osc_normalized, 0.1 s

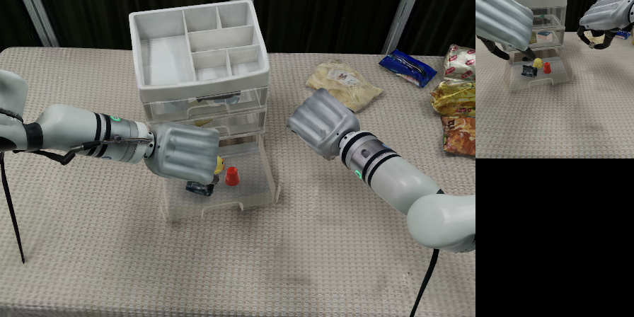R 475 -119 91, 11 5 -99, 68 73 11, 14, tips -19 104 106, -40 120 134, -36 84 80, -50 86 65, -64 81 48. L 397 102 93, 20 18 -96, 4 -98 -18, 33, tips -3 96 118, 16 125 146, 18 85 84, 34 85 74, 52 85 66. Camera 2 -1 712, 57 2 -82, 5 -100 1

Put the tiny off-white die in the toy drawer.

[-0.022, 0.156, -0.014, 0.000, 0.000, 0.000, 0.85, 0.000, 0.000, 0.000, 0.000, 0.000, 0.000, 0.000, 0.000, 0.000, 0.000, 0.000, 0.000, 0.000, 0.000, 0.000, -0.066, 0.143, 0.012, -0.010, -0.003, 0.067, 0.25, 0.000, 0.000, 0.000, 0.000, 0.000, 0.000, 0.000, 0.000, 0.000, 0.000, 0.000, 0.000, 0.000, 0.000, 0.000]
